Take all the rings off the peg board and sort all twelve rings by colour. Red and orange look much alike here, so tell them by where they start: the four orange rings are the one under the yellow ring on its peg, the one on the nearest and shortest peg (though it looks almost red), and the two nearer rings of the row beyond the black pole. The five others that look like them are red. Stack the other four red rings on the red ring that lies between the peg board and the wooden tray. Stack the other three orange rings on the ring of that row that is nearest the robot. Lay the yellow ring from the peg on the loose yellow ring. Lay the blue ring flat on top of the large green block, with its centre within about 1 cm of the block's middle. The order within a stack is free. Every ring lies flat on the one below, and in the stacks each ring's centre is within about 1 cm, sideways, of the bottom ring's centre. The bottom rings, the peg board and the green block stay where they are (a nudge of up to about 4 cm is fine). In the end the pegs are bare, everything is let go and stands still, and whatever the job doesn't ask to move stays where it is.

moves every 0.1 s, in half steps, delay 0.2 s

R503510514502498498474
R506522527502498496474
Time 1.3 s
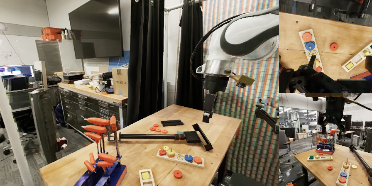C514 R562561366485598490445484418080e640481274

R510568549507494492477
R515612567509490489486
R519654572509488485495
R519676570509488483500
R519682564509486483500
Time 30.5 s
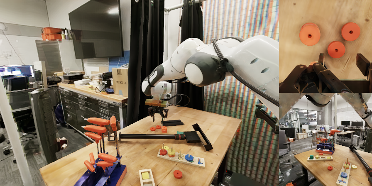C514 R531610468500600499409500541055e561503359

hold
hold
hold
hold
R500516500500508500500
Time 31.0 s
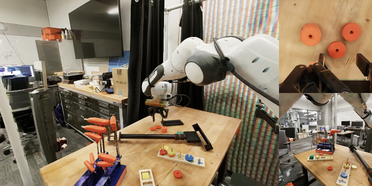C514 R531610468500600500409500542055e561503359

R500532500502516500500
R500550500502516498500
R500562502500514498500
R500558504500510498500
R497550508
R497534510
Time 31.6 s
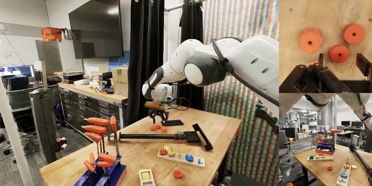C514 R531615467499600500413500549055e560504359

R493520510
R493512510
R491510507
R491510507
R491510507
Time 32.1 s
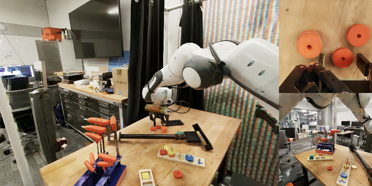C514 R532619467500600500414500551055e559506360

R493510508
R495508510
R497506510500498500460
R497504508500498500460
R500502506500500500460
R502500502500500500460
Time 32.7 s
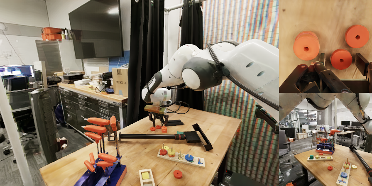C514 R531620467500600500414500550047e559507360

R504504500498500500465
R504504498498500500465
R502504498498500500465
R502504496
R502504496
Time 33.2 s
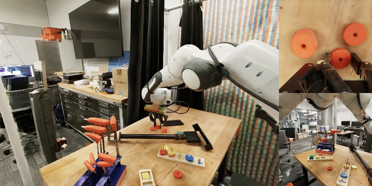C514 R531620468500600501414499551035e559507360

R502504496
R502504496
R502486496
R502468496
R503422482500490498490
R502376470500480498490
R508368416500458498490
R514376363500442498490
R522410313498430498490
